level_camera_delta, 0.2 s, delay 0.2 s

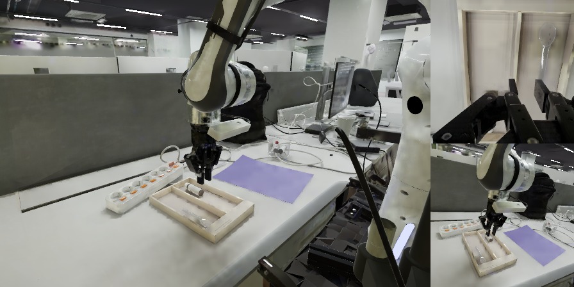R -31 300 599, 0 100 -1, -65 -1 -76, 28. Camera 407, 0 31 95, 100 0 0

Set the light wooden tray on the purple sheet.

R496502506500501500501
